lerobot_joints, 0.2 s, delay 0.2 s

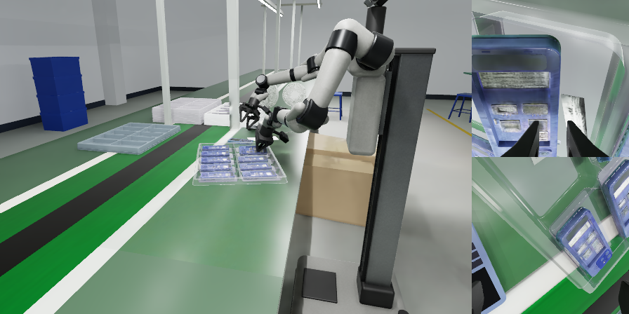R joints -37 44 -28 -61 -85 -67 1, 506 -272 112, 25 54 -80, 22 78 59, 78. L joints -23 21 -66 -103 -79 3 -60, 403 -109 40, 38 -28 -88, -30 86 -41, 16. Camera 130 1278 477, 25 -91 -32, -96 -26 0
{"right_j1.pos": -37.3, "right_j2.pos": 43.7, "right_j3.pos": -27.6, "right_j4.pos": -60.7, "right_j5.pos": -84.7, "right_j6.pos": -67.2, "right_j7.pos": 1.4, "right_grip.pos": 87, "left_j1.pos": -23.0, "left_j2.pos": 21.3, "left_j3.pos": -66.1, "left_j4.pos": -102.9, "left_j5.pos": -78.8, "left_j6.pos": 2.7, "left_j7.pos": -60.2, "left_grip.pos": 18}

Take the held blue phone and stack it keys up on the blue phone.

{"right_j1.pos": -37.3, "right_j2.pos": 43.7, "right_j3.pos": -27.6, "right_j4.pos": -60.7, "right_j5.pos": -84.7, "right_j6.pos": -67.2, "right_j7.pos": 1.4, "right_grip.pos": 88, "left_j1.pos": -21.3, "left_j2.pos": 20.4, "left_j3.pos": -65.4, "left_j4.pos": -99.8, "left_j5.pos": -80.2, "left_j6.pos": 1.8, "left_j7.pos": -55.4, "left_grip.pos": 19}
